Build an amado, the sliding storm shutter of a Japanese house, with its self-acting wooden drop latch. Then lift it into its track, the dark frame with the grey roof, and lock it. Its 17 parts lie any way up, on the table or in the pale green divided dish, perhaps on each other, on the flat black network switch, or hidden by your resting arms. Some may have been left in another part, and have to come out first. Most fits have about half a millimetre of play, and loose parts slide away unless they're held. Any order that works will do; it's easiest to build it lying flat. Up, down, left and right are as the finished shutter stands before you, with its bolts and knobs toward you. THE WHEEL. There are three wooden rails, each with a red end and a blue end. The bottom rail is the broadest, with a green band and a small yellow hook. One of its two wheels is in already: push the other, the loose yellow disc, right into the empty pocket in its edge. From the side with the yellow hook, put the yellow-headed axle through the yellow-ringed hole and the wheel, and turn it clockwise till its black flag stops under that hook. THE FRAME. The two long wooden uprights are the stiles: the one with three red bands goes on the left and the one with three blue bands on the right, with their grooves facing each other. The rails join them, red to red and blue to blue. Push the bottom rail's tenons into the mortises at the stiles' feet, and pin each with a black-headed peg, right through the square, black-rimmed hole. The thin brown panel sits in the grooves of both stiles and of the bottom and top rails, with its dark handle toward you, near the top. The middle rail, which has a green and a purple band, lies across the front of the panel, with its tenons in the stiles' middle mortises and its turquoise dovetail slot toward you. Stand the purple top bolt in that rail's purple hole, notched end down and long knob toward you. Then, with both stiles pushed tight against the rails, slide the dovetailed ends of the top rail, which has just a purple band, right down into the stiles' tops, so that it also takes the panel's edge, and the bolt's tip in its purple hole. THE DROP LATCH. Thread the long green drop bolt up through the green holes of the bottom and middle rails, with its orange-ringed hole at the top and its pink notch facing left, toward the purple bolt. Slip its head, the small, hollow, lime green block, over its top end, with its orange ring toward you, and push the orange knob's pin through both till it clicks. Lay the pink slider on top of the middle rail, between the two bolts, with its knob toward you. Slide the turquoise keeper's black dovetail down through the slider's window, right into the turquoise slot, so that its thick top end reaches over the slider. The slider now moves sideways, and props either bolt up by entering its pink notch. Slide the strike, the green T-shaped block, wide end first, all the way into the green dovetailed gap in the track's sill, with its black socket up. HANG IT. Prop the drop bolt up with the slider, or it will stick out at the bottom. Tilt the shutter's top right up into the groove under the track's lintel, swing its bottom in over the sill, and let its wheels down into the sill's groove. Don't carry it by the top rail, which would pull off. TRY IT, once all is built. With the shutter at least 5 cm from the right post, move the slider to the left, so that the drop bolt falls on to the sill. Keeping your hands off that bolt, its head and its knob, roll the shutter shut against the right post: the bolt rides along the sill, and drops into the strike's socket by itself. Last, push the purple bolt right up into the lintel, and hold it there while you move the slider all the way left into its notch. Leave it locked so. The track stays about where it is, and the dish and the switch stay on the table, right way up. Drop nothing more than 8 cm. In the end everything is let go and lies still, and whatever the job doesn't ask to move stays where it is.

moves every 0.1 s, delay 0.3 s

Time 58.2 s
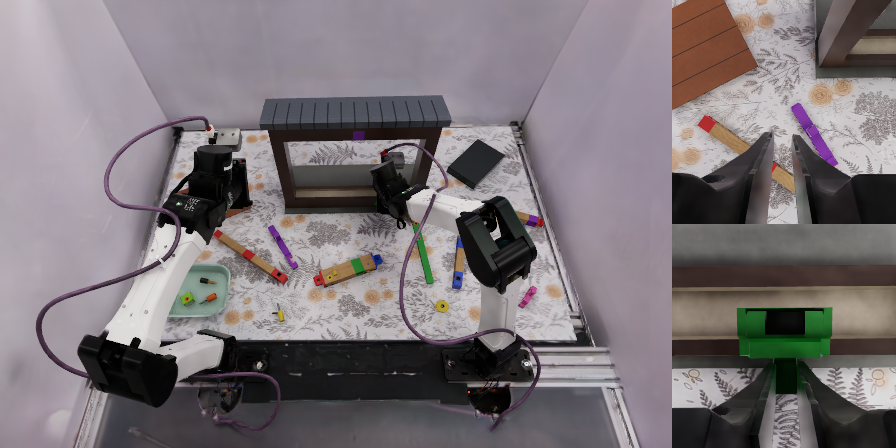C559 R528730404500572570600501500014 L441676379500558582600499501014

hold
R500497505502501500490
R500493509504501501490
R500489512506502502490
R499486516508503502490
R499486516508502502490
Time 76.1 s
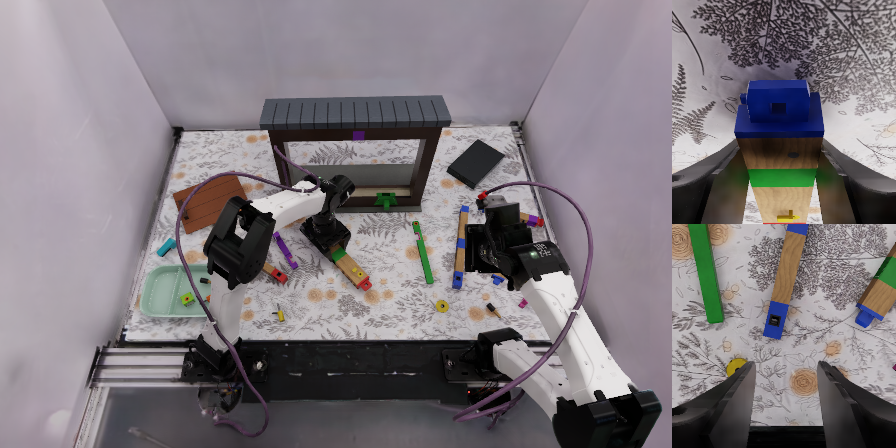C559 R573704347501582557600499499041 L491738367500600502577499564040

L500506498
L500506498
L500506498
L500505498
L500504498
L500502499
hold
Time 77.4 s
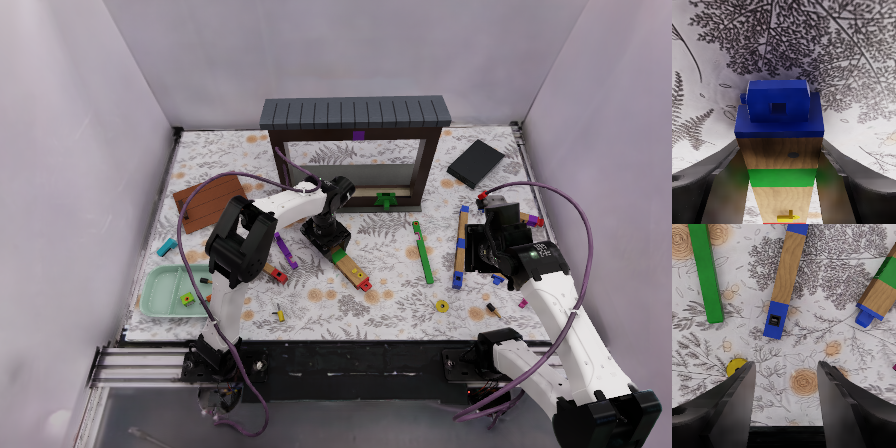C559 R573704347501582557600500499041 L491740367500600501577500564040

R470559460457535512514 L500500500500500500509
R471558456457538509500
R479540463468529506500
R487524471479520504500
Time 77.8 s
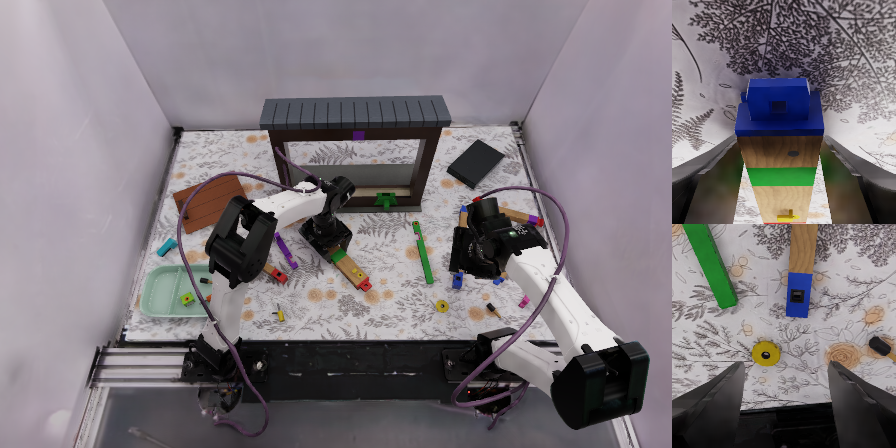C559 R568716343501595532597506477055 L491740367500600501577500564049

R494508479489511503500
R497504483493506502500
R498504483493503501500
R499504483493502501500
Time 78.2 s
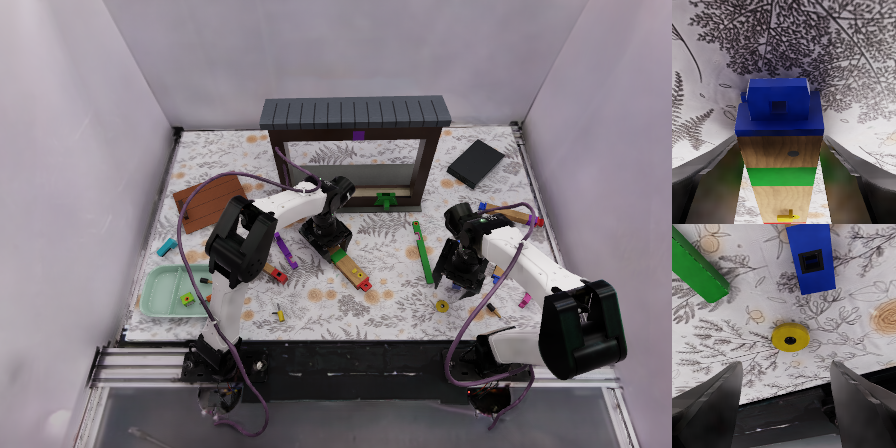C559 R562727337501600506588502452058 L491740367500600501577500564049

R500503484494500500500 L500493500
R501502487495500500500 L500486500
R501501492 L502473499498500498500
R501500497 L502460498496500496500
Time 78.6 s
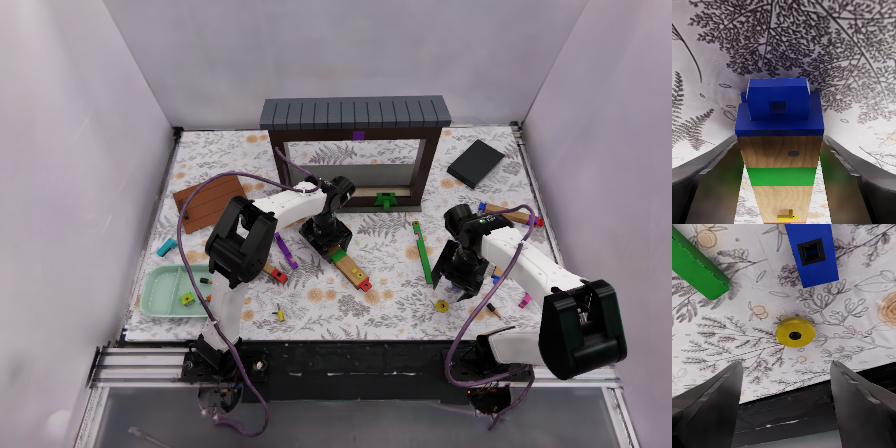C559 R562728335500600503586502448058 L491740367500600501577500564049

L506458494487500488517
L508461488478500481517
L504472487479500484513
L502484487484501489500
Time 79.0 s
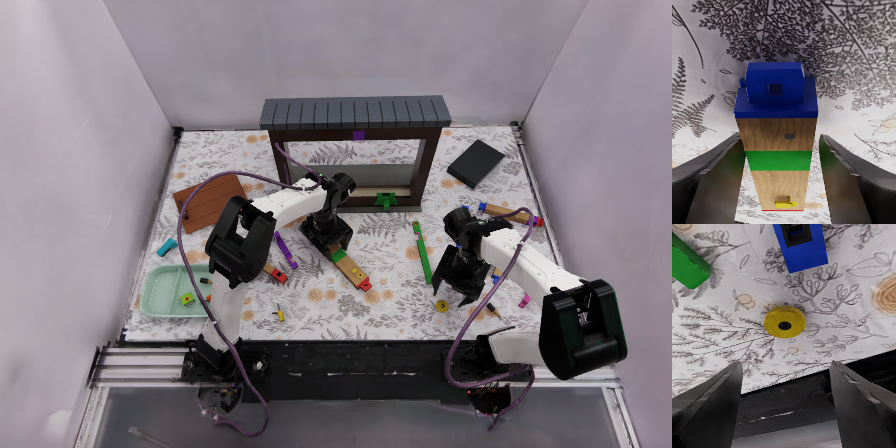C559 R562728333500600499586500448058 L492735367501600499577500564051

L502492485489503494500
L503493488493503496500
L503492491496503497500
L502493493497502498500
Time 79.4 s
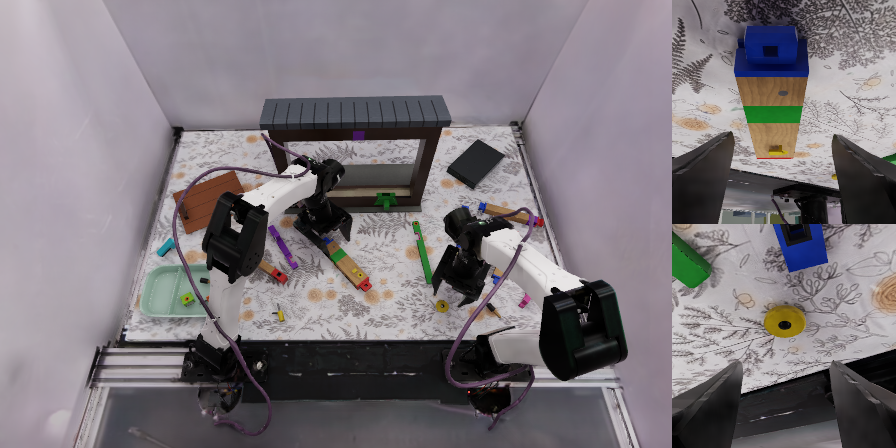C559 R562728333500600499586500448058 L493729367513598486574499567065

L502494495498502498500
L502495498
L501496500
L501498501
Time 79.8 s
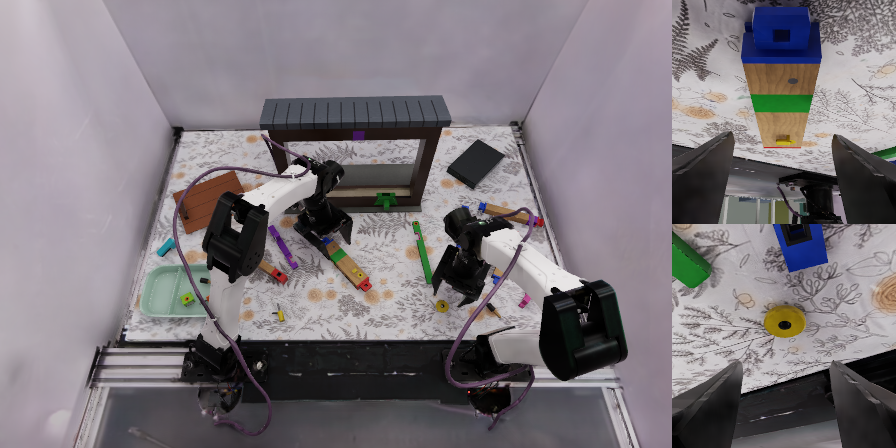C559 R562728333500600499586500448058 L493728364515597481576501565065

hold
hold
hold
R500508501
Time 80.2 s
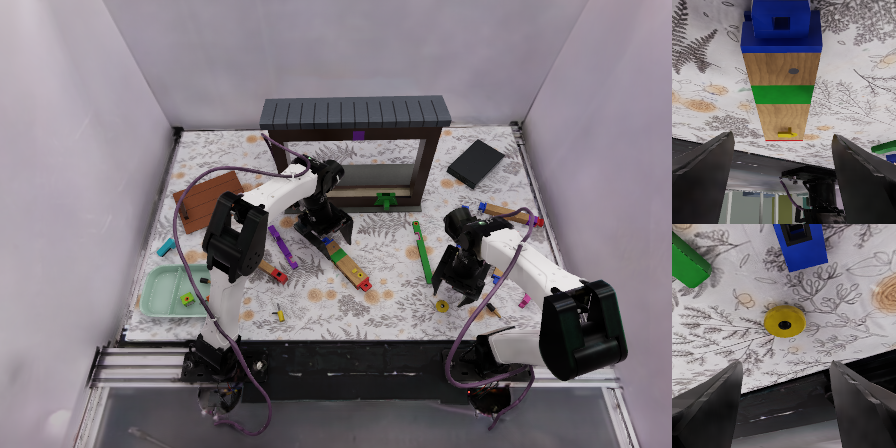C559 R562728333500600499586500448058 L493727364516597480576500565065

R500515501
R500518501
R499518502
R499516504
R499515504
R499514503
R499513503
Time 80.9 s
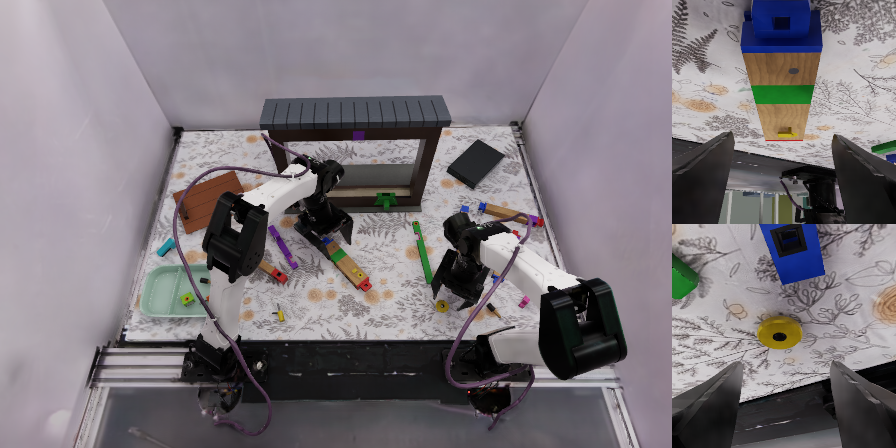C559 R562732332500600499586500449058 L493727364516597480576500565065

R500513502
R500513502
R500511501
R500508501
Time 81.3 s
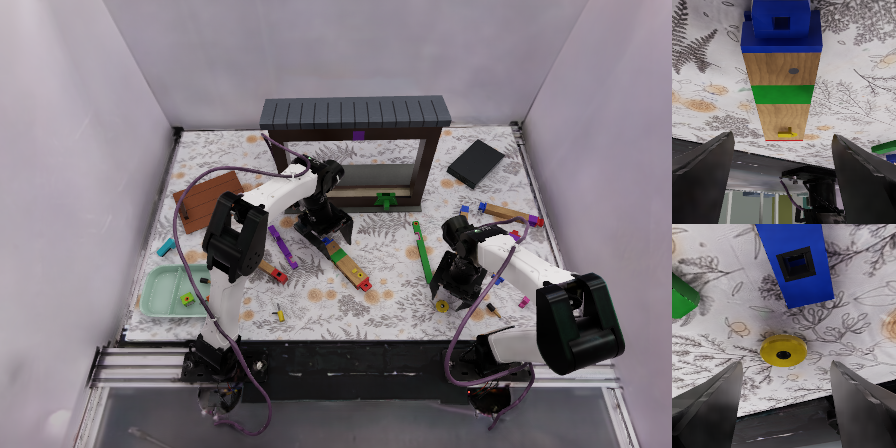C559 R562735332500600500586500449058 L493727364516597480576500565065

R500505501
R500504501
R500504500
R500504500
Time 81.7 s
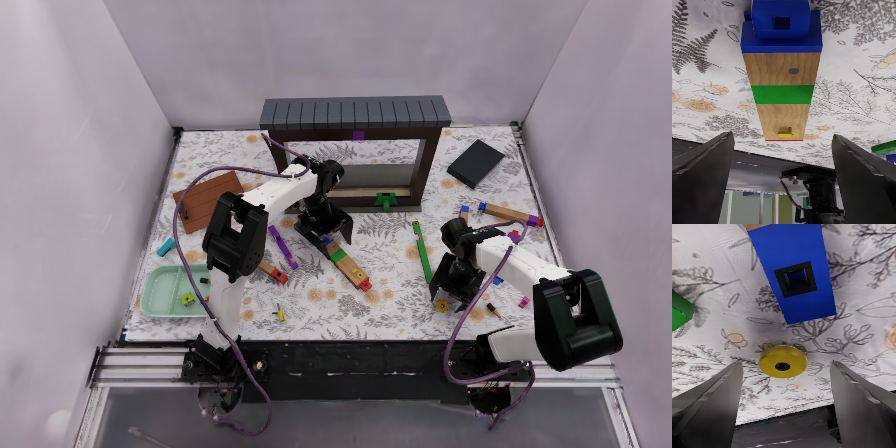C559 R562737332500600500586500449058 L493727364516597480576500565065

R500502499
hold
hold
hold
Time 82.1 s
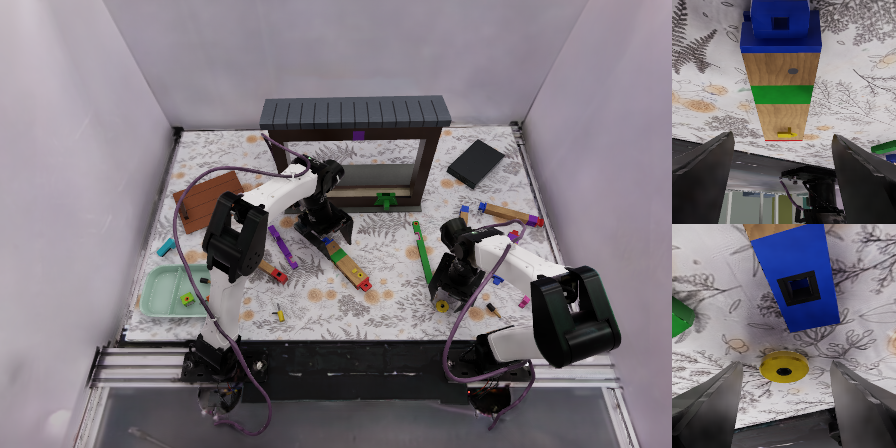C559 R562738332500600499586500449058 L493727364516597480576500565065

hold
L500508499
L501515498
L501520497
L500518495
L501517496
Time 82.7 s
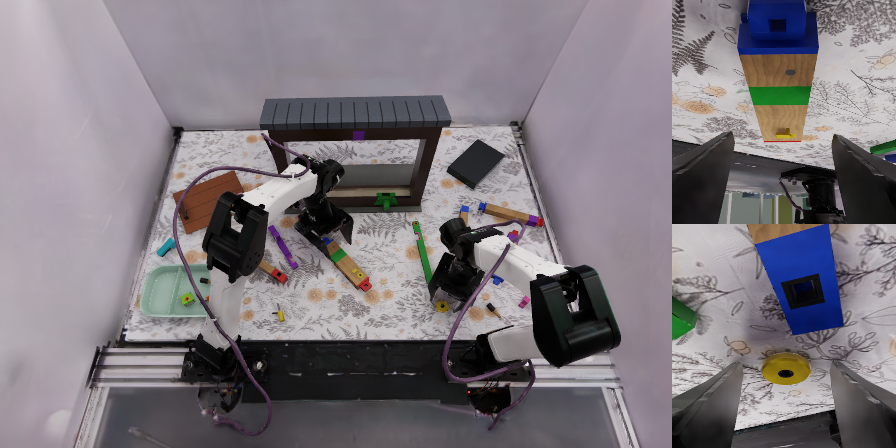C559 R561738333500600500586500449058 L494728365517597482576499565065

L502516496
L501518495
L501519494497499502500
L500520493497499502500
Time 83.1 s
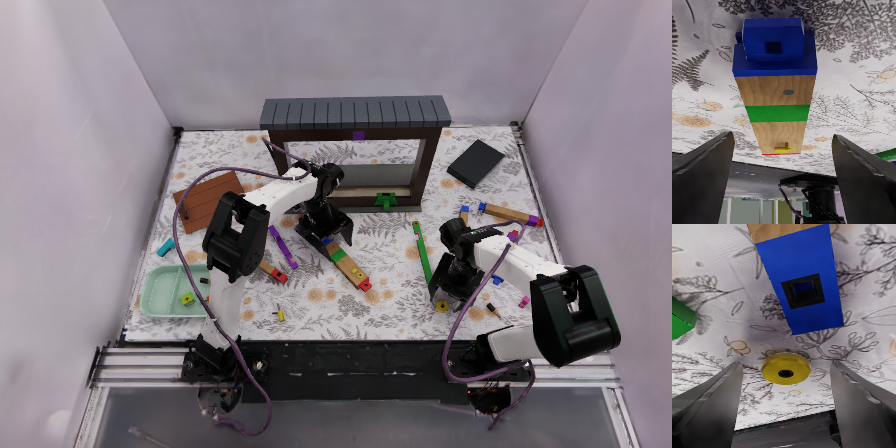C559 R561738333500600500586500449058 L494731365517597483576498565065

L501520493497499502500
L500521493496500503500
L500518493496500503500
L499516494496500502500
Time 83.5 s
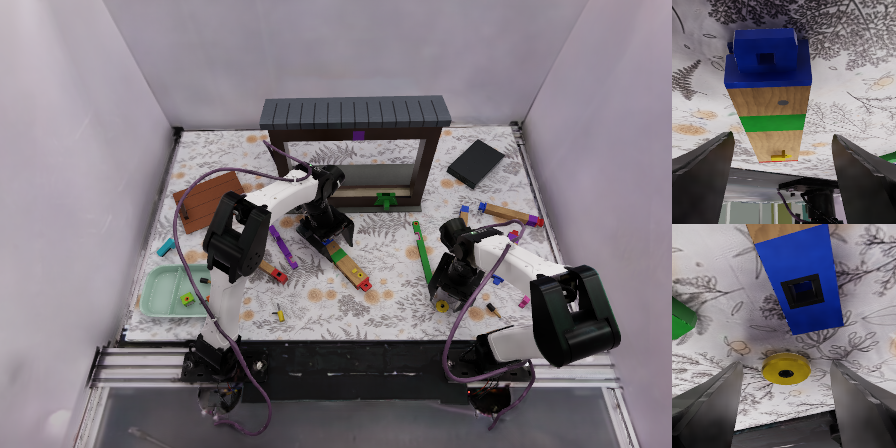C559 R562738333500600500586500449058 L494733365518597484576497565065

L499513494497499502500
L499511494497499502500
L498511494497499502500
L498510494497500502500
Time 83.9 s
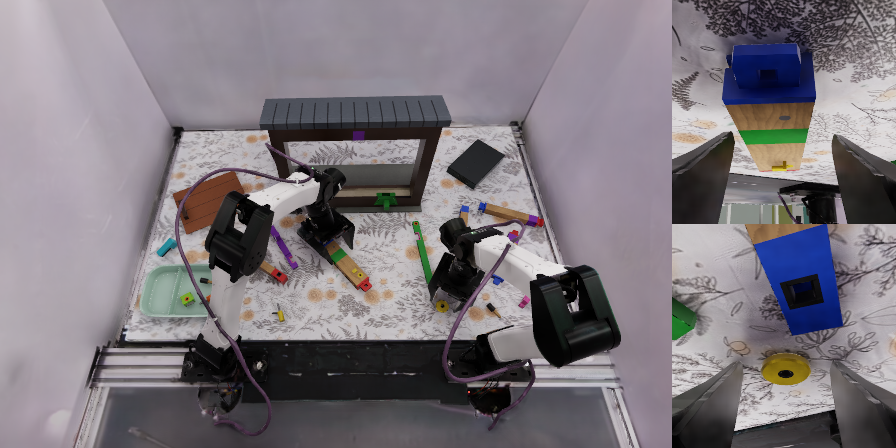C559 R562738333500600500586500449058 L495735365517597483576497564065

L498510494497500502500
L499508495497500502500
L499505497
L499501499
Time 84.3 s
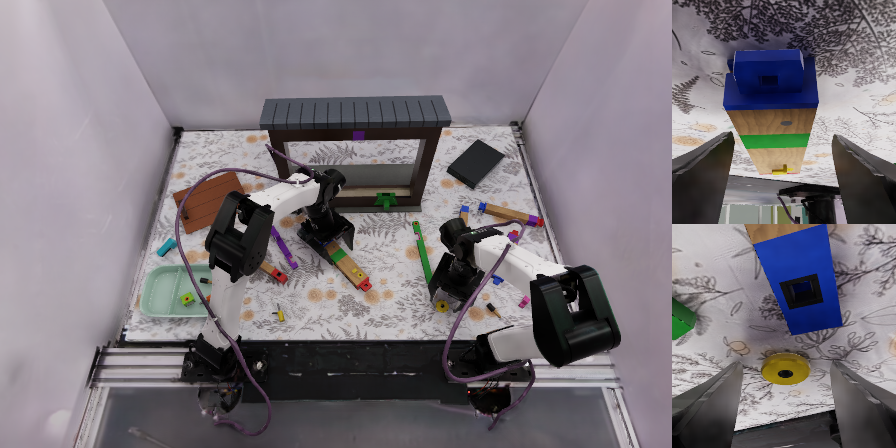C559 R562738333500600500586500449058 L495736364517597483576498565065

hold
hold
hold
hold
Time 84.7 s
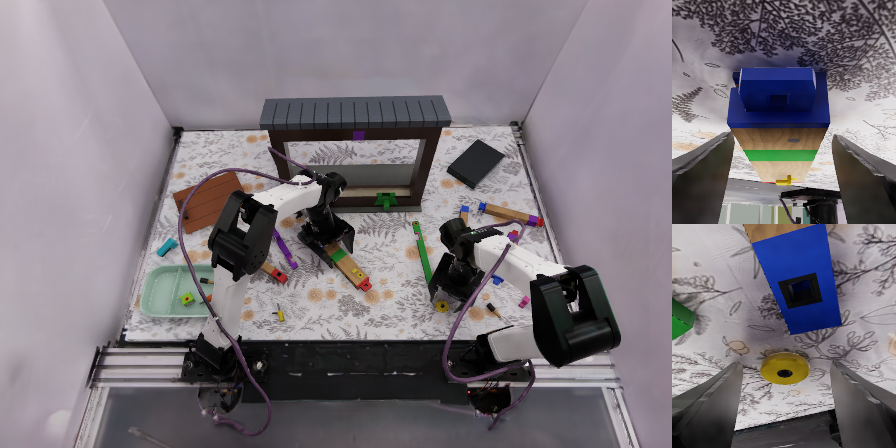C559 R562738333500600500586500449058 L494738363516597481576501565065

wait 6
L501499501
L501499501
L501499501
L501499502
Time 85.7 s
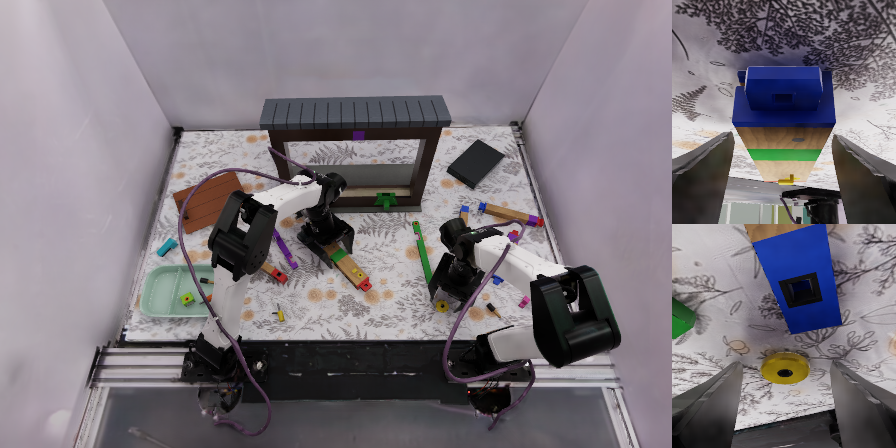C559 R562738333500600500586500449058 L494738363515597480576502565065

L501499501
R500500500500500500460 L501499501
R500500500500500500460 L501499502
R500500500500500500460 L501499502
R500500501500500500469 L501499502
R500500501500500500469
R500500501500500500469
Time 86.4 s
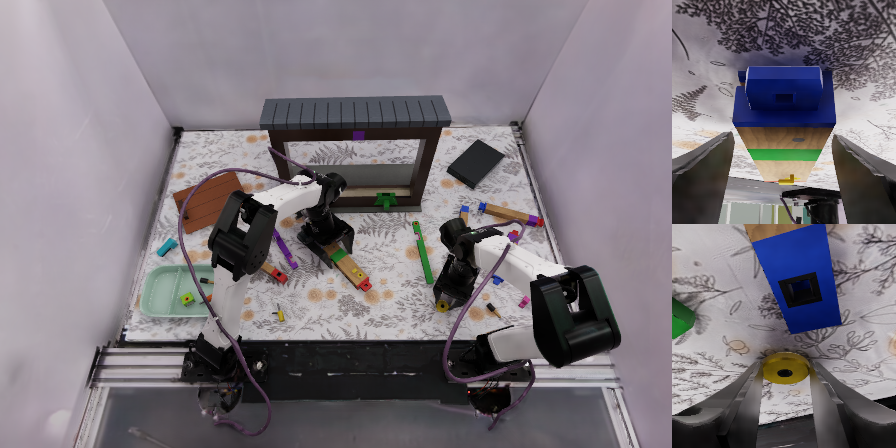C559 R562738333500600500586500449032 L494738363515597480576502565065

hold
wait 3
L500500500500500500460
L500500500500500500460
L500500500500500500460
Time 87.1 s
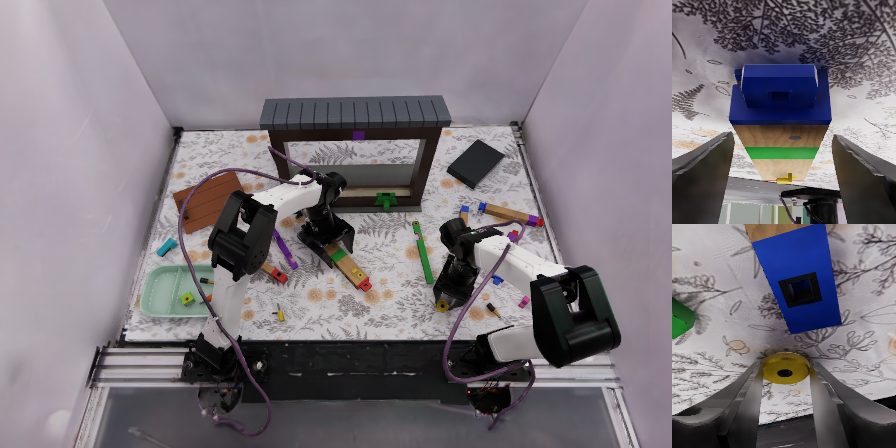C559 R562738333500600500586500449032 L494738363515597480576501565065

L500500499500500500461
L500500499500500500461
L500500499500500500461
L498503500
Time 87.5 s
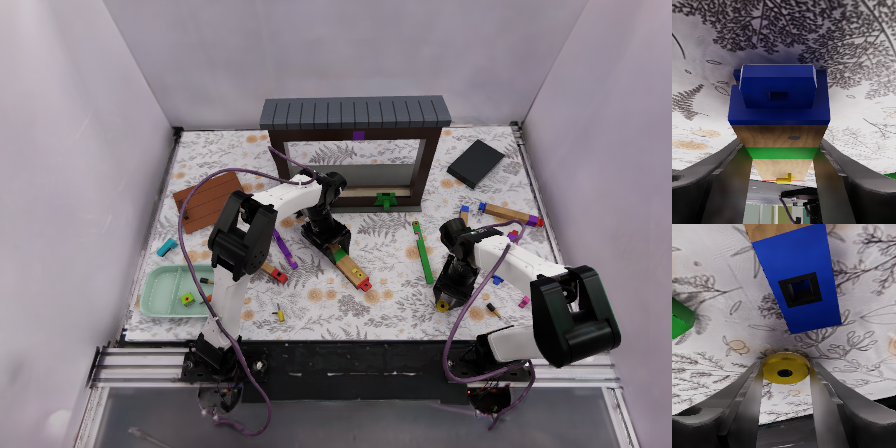C559 R562738333500600500586500449032 L494738363515597480576501565040

L497506501501500501490
L496507501501500502490
L496510500501500503490
L495512500501500503490
L494514501501500504490
L494514501501500504490
L493514500501500504490
L493514500500500504490
L493514500500500504490
L493514500500500504490
L494514500501500504490
L494513500500500504490
L494513499500500504490
R500487500 L493513499500500504490
R499474500 L494513499500500504490
R486461507500503500490 L494513499500500504490
R474455512501506501490 L494513499500500504490
R456458519500511501490 L493513500500500504490
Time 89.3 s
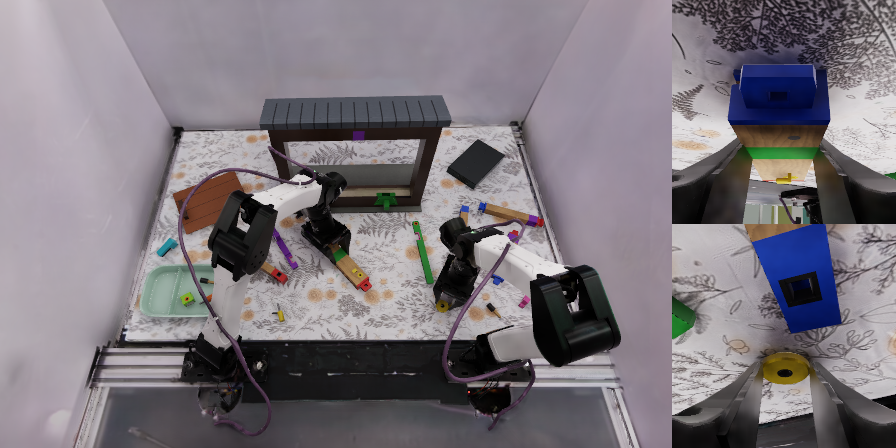C559 R562737333500600499586499449032 L494738363515597480576501565040

R445467522497515500490 L493513500500500504490
R438483525494519499490 L493513500500500504490
R435493529495522499490 L494513499500500504490
R439504528497522500490 L494513499500500504490
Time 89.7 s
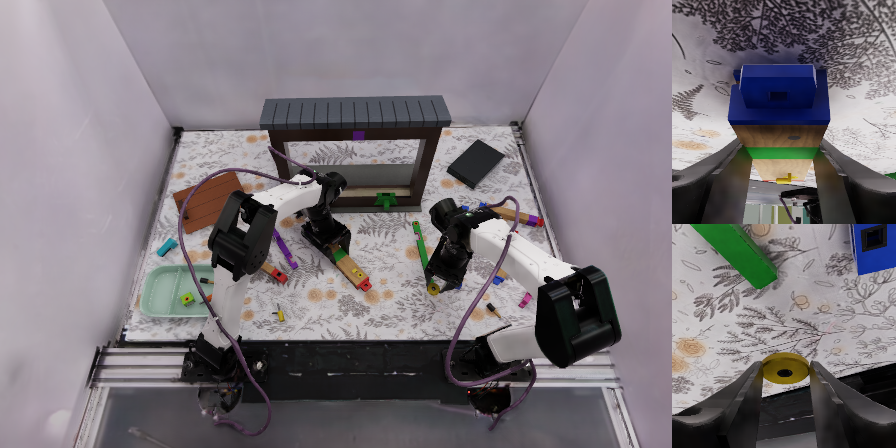C559 R552724340498600504585503447031 L494738363515597480576501565040

R444511528498522500490 L494513499500500504490
R453515524499519500490 L494513499500500504490
R458517523500517501490 L494513499500500504490
R470519517501512501490 L494513499500500504490
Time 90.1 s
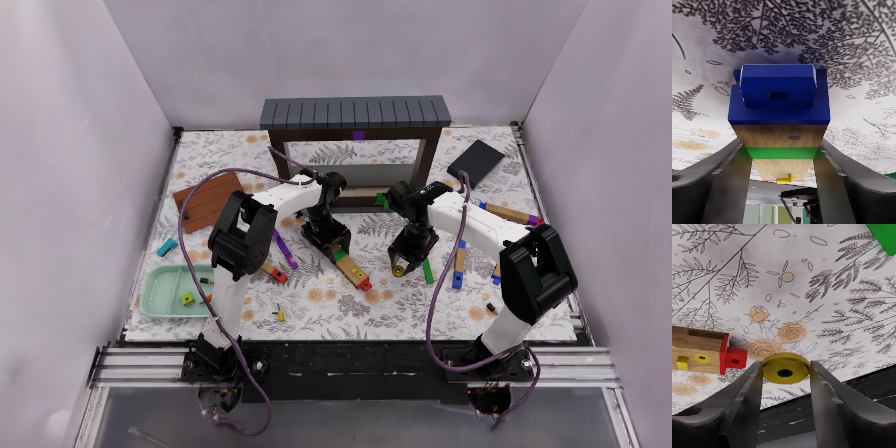C559 R532723350500600500576500435031 L494738363515597480576501565040

R480520512502509502490 L493513500500500504490
R489522507502506502490 L493513500500500504490
R494524504502504502490 L493513500500500504490
R497520500 L494513499500500504490
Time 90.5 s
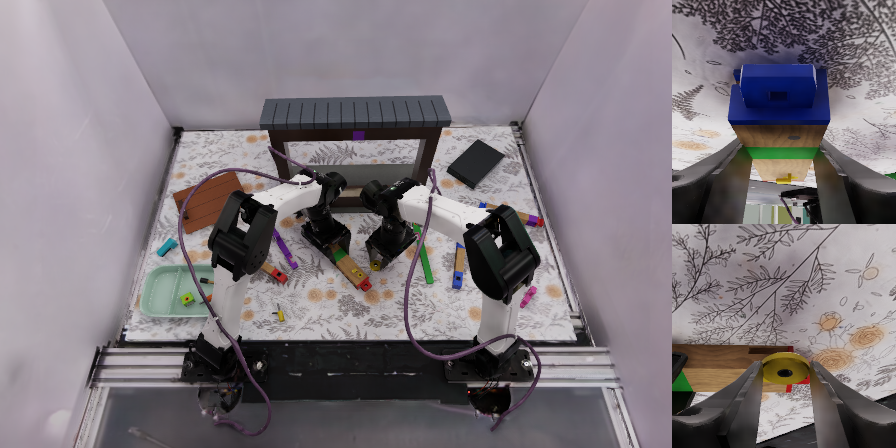C559 R520730356501600498567498426031 L494738363515597480576501565040

R499515497 L494513499500500504490
R499508498 L494513499500500504490
R500504497 L494513499500500504490
R501504495 L494513499500500504490
